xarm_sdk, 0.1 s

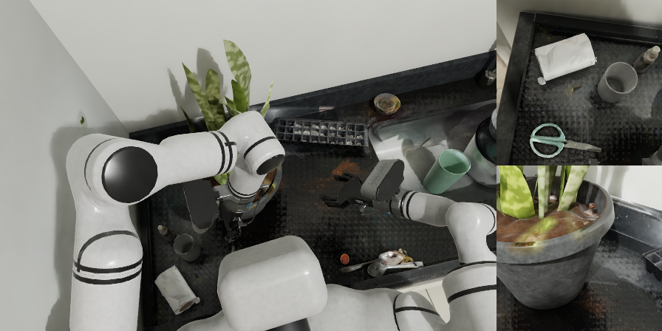R 333 -183 156, 59 53 -61, 67 -75 0, 62. L 270 89 220, 1 31 -95, 99 13 5, 45. Camera 1 1 960, 49 1 -87, -18 -98 -11
right.set_servo_cartesian([333.2, -182.9, 155.6, -179.8, -52.4, 41.7])
right.set_gripper_position(850)
left.set_servo_cartesian([270.2, 88.9, 219.5, 177.1, -17.6, 98.2])
left.set_gripper_position(616)

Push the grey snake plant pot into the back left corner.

right.set_servo_cartesian([331.6, -151.3, 140.6, -179.7, -53.3, 46.4])
left.set_servo_cartesian([252.2, 116.1, 218.5, 177.4, -17.5, 98.9])
left.set_gripper_position(597)
